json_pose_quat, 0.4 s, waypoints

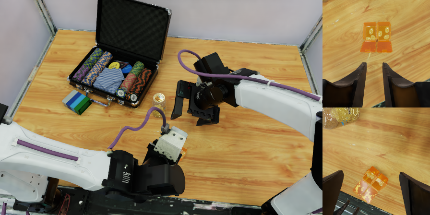R 270 -62 93, 28 39 -88, 8 -92 -39, 85. L 125 -9 83, 73 -33 -59, -44 -90 -4, 25. Camera -110 -17 719, 55 5 -84, 10 -99 0
{"right": {"position": [0.270, -0.062, 0.093], "rotation": [0.201, -0.969, -0.010, -0.145], "gripper": 0.085}, "left": {"position": [0.125, -0.009, 0.083], "rotation": [0.084, 0.868, -0.211, 0.442], "gripper": 0.025}}

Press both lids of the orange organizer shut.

{"right": {"position": [0.250, -0.067, 0.079], "rotation": [0.104, -0.986, 0.128, -0.003], "gripper": 0.086}, "left": {"position": [0.127, -0.014, 0.091], "rotation": [0.099, 0.860, -0.198, 0.460], "gripper": 0.024}}
